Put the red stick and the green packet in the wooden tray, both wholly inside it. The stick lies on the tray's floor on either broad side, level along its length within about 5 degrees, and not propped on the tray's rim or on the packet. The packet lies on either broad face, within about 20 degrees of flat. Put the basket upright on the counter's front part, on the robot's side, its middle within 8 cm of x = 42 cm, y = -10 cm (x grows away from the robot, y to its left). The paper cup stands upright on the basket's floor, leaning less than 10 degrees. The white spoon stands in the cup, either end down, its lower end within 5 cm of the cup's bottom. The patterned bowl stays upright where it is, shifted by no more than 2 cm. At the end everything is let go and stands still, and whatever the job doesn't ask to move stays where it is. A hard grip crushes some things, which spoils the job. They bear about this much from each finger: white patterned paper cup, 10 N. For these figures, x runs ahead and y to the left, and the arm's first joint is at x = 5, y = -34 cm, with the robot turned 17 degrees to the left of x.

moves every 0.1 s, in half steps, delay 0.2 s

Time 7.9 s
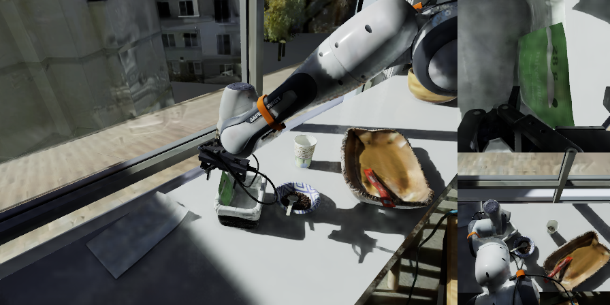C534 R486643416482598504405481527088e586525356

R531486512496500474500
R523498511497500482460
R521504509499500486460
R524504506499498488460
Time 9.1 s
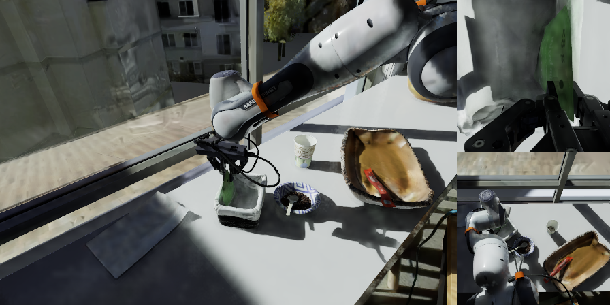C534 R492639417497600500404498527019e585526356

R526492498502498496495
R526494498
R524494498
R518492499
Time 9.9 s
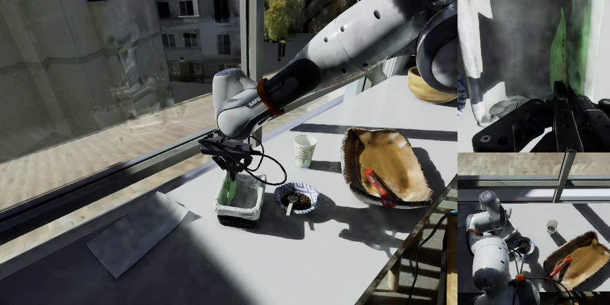C534 R496637416500600500404500526004e587522355

R500398500
R504378496
R502370494
R500394494
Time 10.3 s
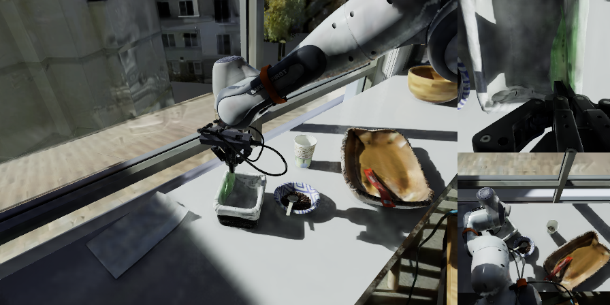C534 R496628417499600501404498526004e589518354

R498420496
R496458498
R494486500
R492500501
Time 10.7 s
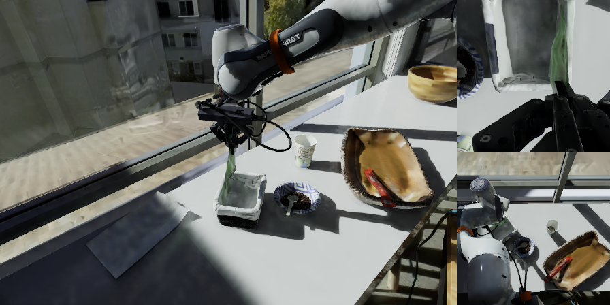C534 R496612416498600501404498527004e594512352

R492504501
R488502503
R488502505
R490502505
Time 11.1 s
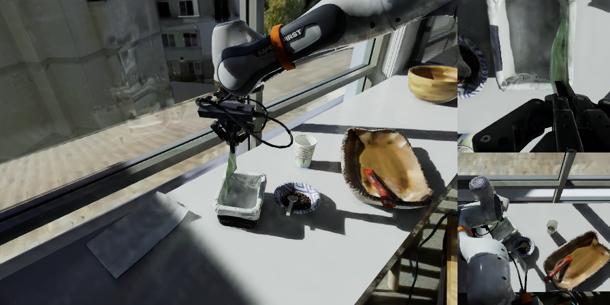C534 R497610416499600500404499527004e594511351

R492502505
R496500502
hold
hold
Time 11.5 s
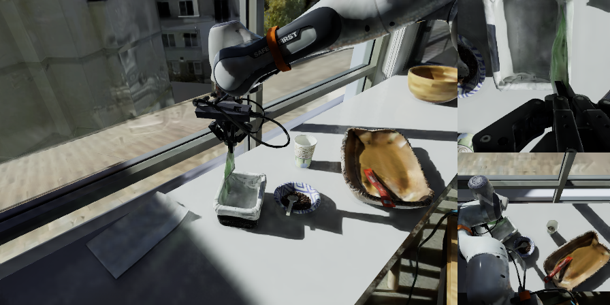C534 R496610416500600500404500527004e593513352

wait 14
R514498501500496498498
R526496506500492498498
R553490517502482496498
R578486525504474494498
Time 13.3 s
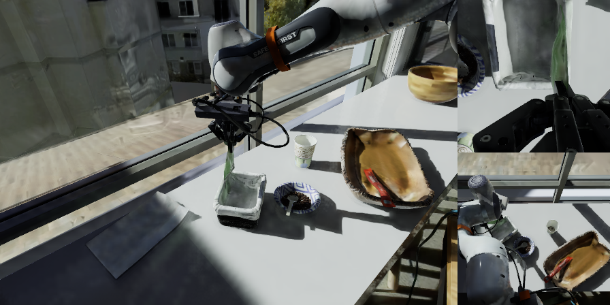C534 R496610417500600500404500527003e593513352

R578486527504474494498
R586484529504470494498
R590484528504466494498
R596484530506464494498
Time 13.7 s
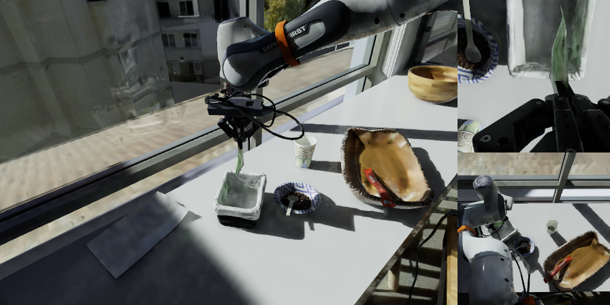C534 R504608420503600501402503519003e597509351

R578486525506470496498
R578488525506470496498
R580490527508466495498
R586492533508464495498
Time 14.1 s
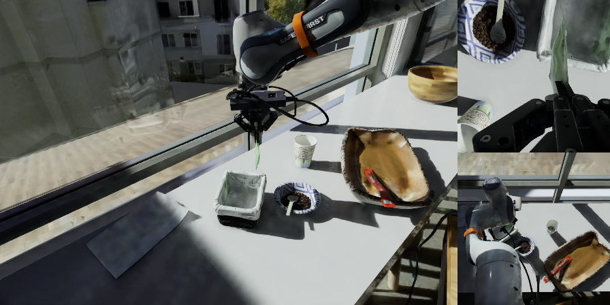C534 R517606423507600502400507506003e603504351

R570494530508470497498
R572496531508470497498
R576498533508466497498
R585500537508464497498
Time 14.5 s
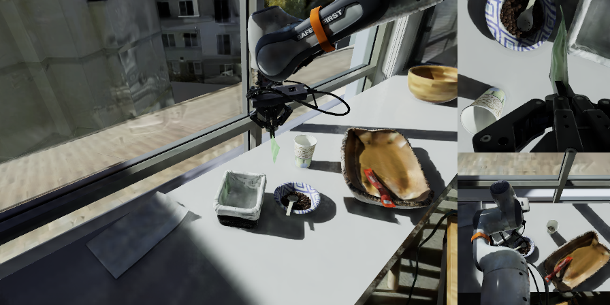C534 R528605426510599504401510495003e608500350

R568500532508470499498
R570500534508470499498
R574500533508466497498
R583500537508464497498
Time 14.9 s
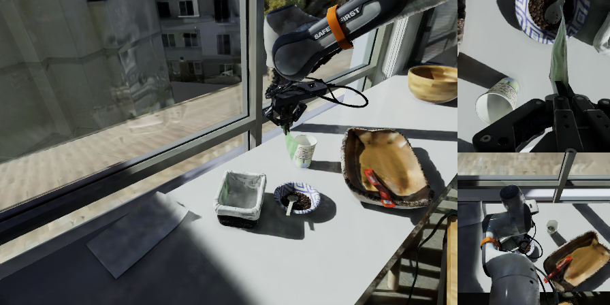C534 R541604431512599506403513481003e614497348

R568500532508468497498
R570500534508468497498
R572500533510466497498
R581500537510464497498
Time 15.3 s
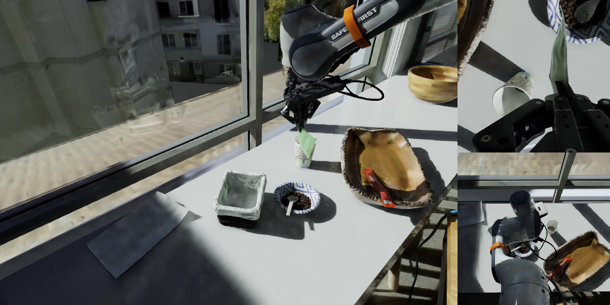C534 R553605435514599509406516470003e619494347

R566500532508470499498
R568498534508468497498
R572498535508466497498
R581498539510464495498
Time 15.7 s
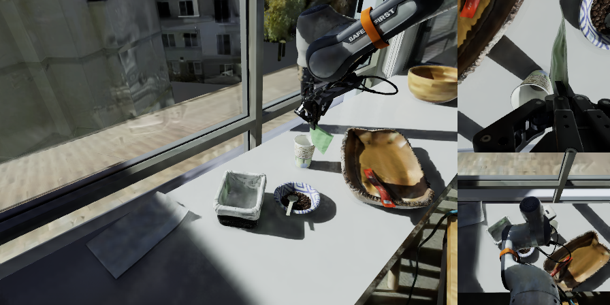C534 R565605439515598512411519459003e624492346

R566498534508468497498
R566502534508468497498
R568504536508466497498
R577508541510464497498
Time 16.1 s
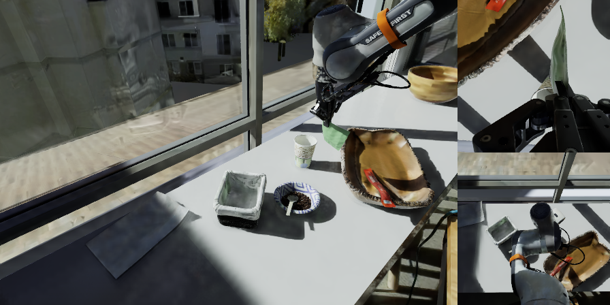C534 R576605443516597515417522448003e629490345

R564506536510470497498
R566510534510470497498
R566512536508468497498
R573516539508464495498
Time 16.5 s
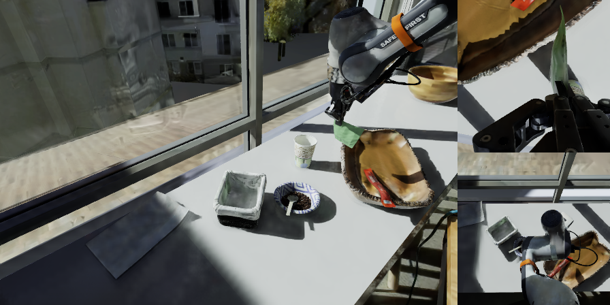C534 R587607446516597518424524440003e632489344

R560512536508470497498
R562516536510470497498
R565518538510468495498
R573520541510464495498
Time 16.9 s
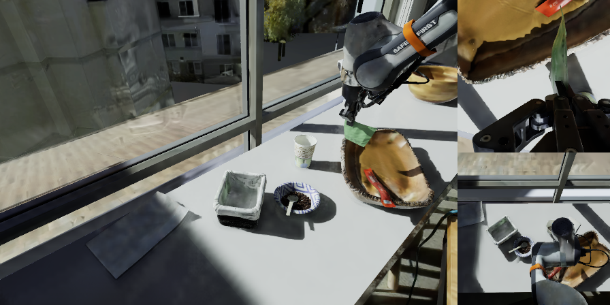C534 R599610451516596522432527432003e635489345

R560516536508470495498
R563518538508470495498
R565520542508468495498
R571526546510464495498
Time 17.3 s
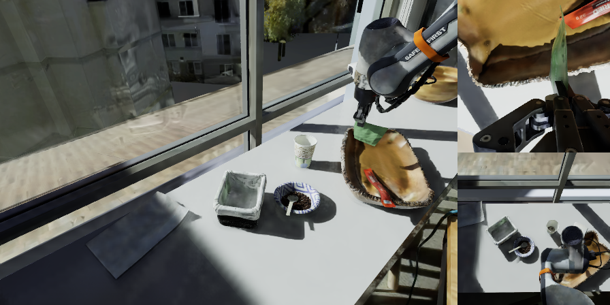C534 R609613454516596525440529426003e637489345

R561524542510470495498
R563526544508470494498
R565528546508468494498
R571532552509466491498
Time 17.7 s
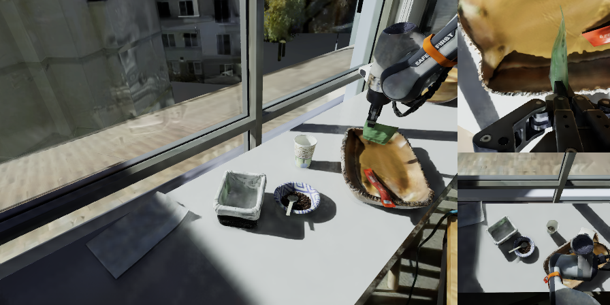C534 R621616457514595528450531419003e638489347

R557526544508472494498
R557534542508474495498
R555540543508474495498
R547538539508478497498
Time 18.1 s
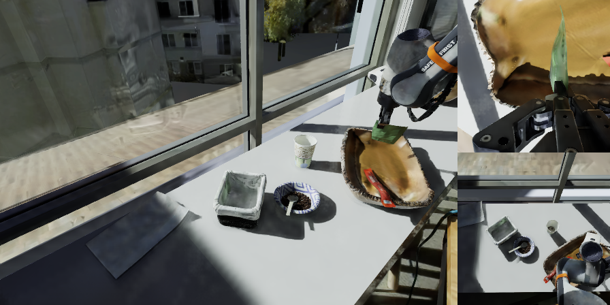C534 R632620461514594531460534415003e639490351

R542550535506482498498
R536558534506484498498
R528566530506486500498
R526570530506490500498
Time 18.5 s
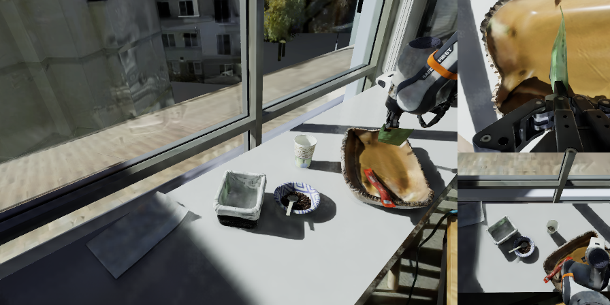C534 R640626464513594533467535412003e638493356

R520562529506492500498
R516552527506492500498
R506532530506492500498
R498516530506492500498
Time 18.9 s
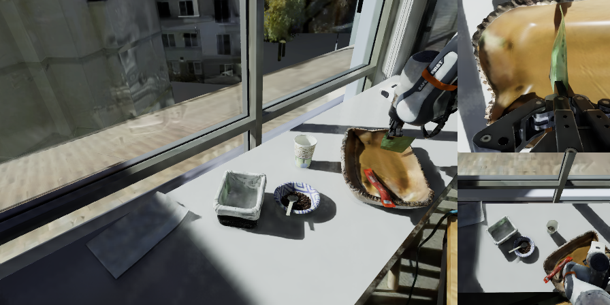C534 R645635464513594533468535412003e636496362

R494504530506492500538
R492500531506492502538
R494500528506492502534
R494500526506492502525
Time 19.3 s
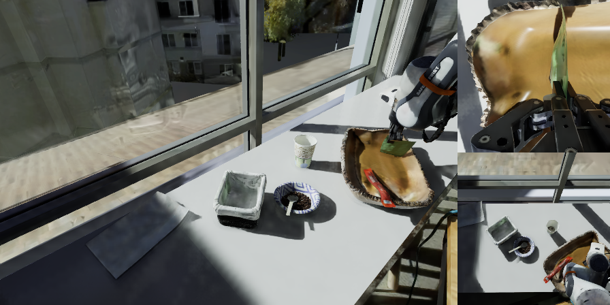C534 R646638464513594533468535412006e636498365

R497506520504492500516
R497512510502496500508
R494522494
R491528485
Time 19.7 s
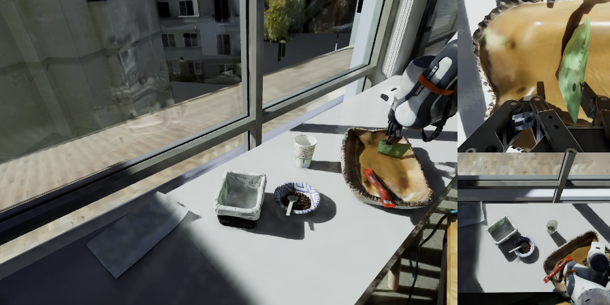C534 R646637467512593535470537412041e636498366

R488536475
R486544465
R483548459
R485550457
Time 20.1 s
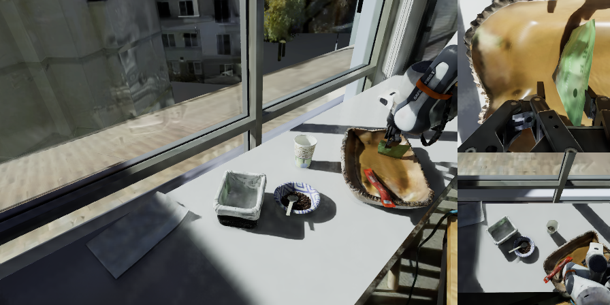C534 R645641466511593535472537411041e635500368

R485544457
R487540457
R487526455
R487514457
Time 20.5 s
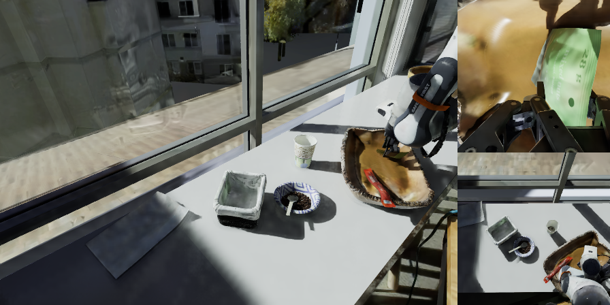C534 R643649460511593535473536411041e632503371

R487504461
R490496465
R492492468
R492490468
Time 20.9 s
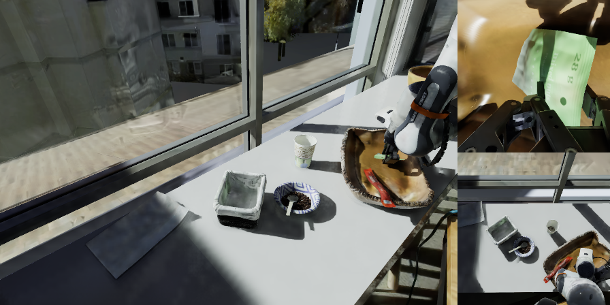C534 R641652456511593535473536411041e628504371

R492486468
R492486472
R490484473
R490482473
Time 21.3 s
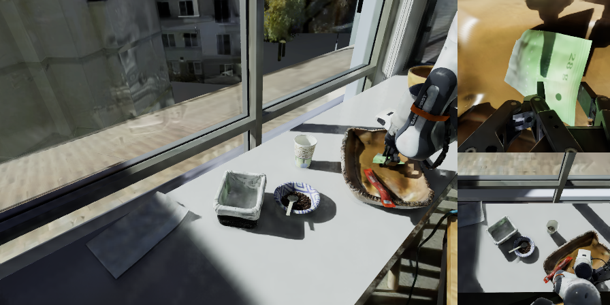C534 R641652453512593535473537411041e626504370

R490482475
R493484478
R493486482
R495486484
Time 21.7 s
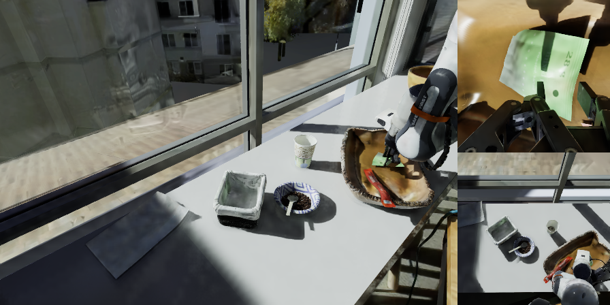C534 R640652452512593535474537411041e625504369

R495486484
R495486484
R495488484
R495492488
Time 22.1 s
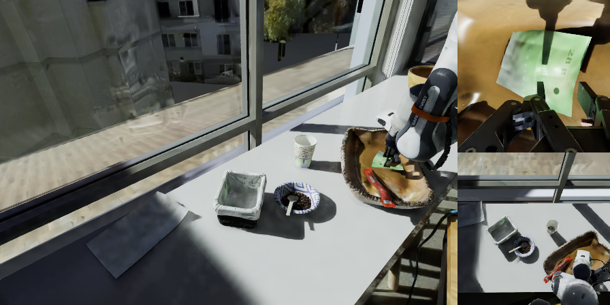C534 R640652451512593535473537411041e625503369

R498494494
hold
hold
hold
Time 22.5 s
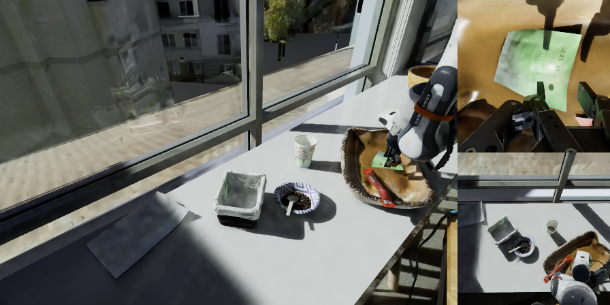C534 R639650449511593535471537412041e626502367

R500504502
R500504502
R500504502
R500504502
R500504502
R500504502
R500504502
R500504502
R500504502
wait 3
R498500504
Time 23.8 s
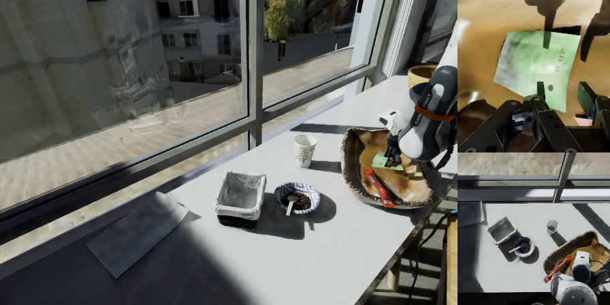C534 R640650449511593535471537412041e626502367

hold
hold
hold
hold
hold
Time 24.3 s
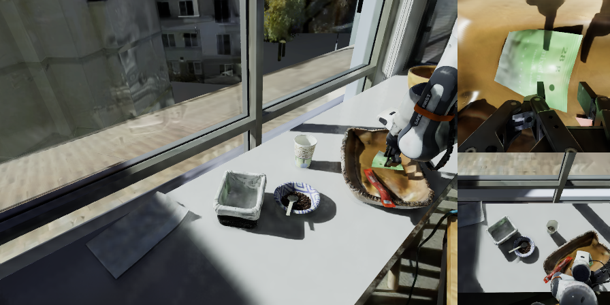C534 R640650449512593535471537412041e625502367

R498492496500504500500
R495486492498508502500
R491468483496520504500
R488450471492530506500
R481438459491542509512
R470432446487548513512
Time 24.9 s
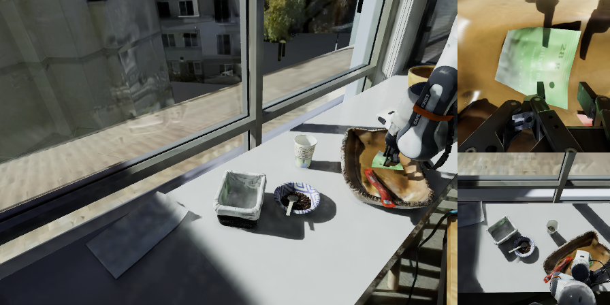C534 R639649449513593535467537413041e624501365

R466444434485554517509
R465460424483556519500
R467476422483556519500
R469484422483556519500
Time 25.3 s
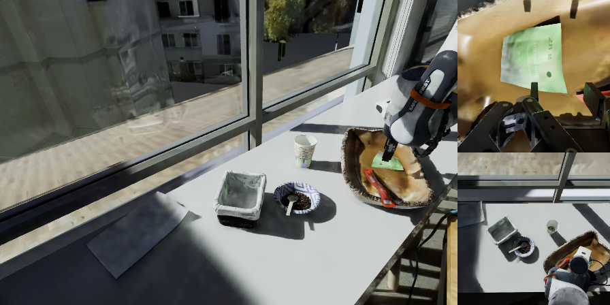C534 R635641446517594528447533422053e623496355

R469488424483556519500
R469490426483556519500
R467490426483556519500
R465492426483556519500
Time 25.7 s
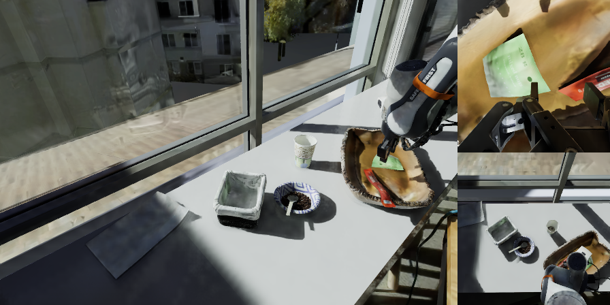C534 R631638439518597519426526438053e626492349

R463498426481556521500
R461502424481558521500
R461508426481556521500
R461512426481556519500
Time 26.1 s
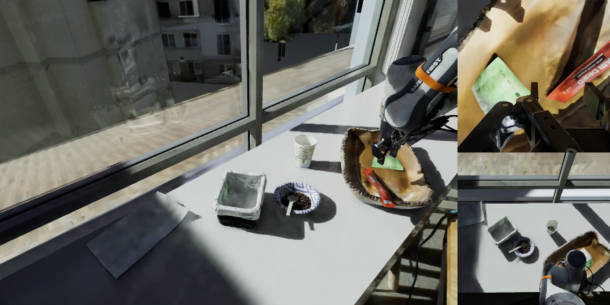C534 R628637433516598511412520458053e630490346

R461516426481554519500
R461516430483550519500
R466514438485540515500
R468510444487532515500
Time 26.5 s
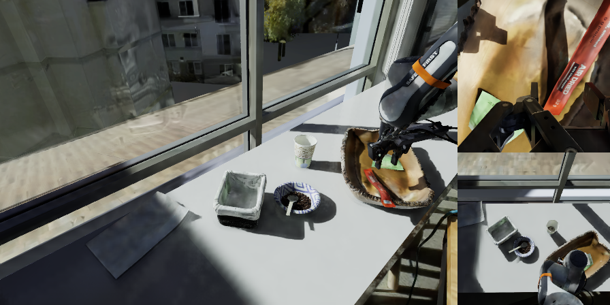C534 R623638425510599501401510487053e631490345

R471508450487528513500
R471506452487526513500
R473506454487524513500
R477504459489518513500
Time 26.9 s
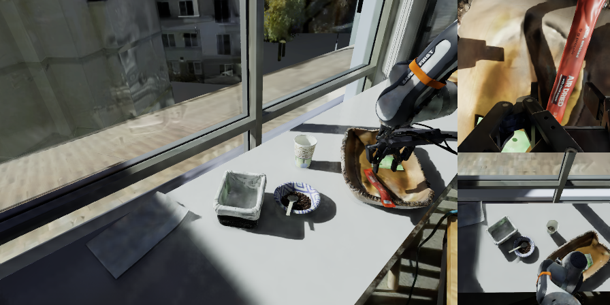C534 R621640421506600497400506503053e631490345

R477504459489516513500
R477504457489518511500
R477504459491516511500
R482502463491512511500
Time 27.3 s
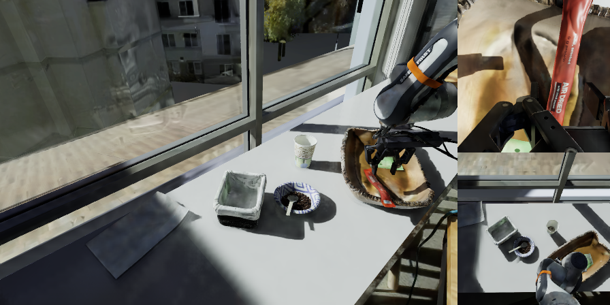C534 R619641419503600494401504512053e631490345

R482502467493506510500
R484500471493504508500
R484500471493502508500
R486500473493502508500
